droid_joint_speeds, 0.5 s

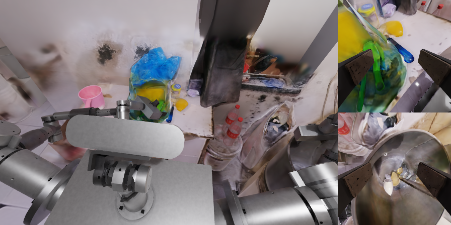R joints 104 -81 -40 -121 9 123 -29, 378 -676 370, 32 -37 -87, -6 -93 37, 78. L joints 41 77 -39 -108 -20 66 -44, 524 71 323, 60 -44 -67, -66 -74 -11, 78. Camera -116 -74 982, 68 10 -72, 14 -99 0

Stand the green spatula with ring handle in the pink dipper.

[0.00, 0.00, 0.00, 0.00, 0.00, 0.00, 0.00, 0.00, 0.39, 0.08, -0.03, -0.08, 0.65, 0.17, -0.64, 0.00]
